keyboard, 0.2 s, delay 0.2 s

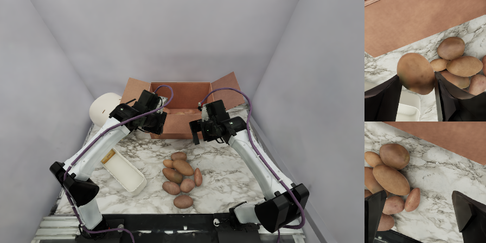R 97 612 389, -30 80 52, 92 10 37, 92. L -121 586 420, 23 80 55, 93 -2 -36, 43. Camera 851, 0 78 62, 100 0 0

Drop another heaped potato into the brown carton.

R> a3 f21 s20 k2 e3 l2 L> r12 w9 i2 q1 l1 x43
